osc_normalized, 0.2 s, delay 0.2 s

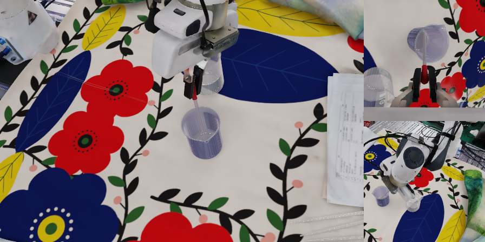R 556 -77 138, -7 -37 -93, -25 -89 38, 12. Camera 852 -462 787, -37 40 -84, 88 44 -17

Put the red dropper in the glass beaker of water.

[-0.016, 0.023, 0.077, 0.000, 0.000, 0.000, 0.76]
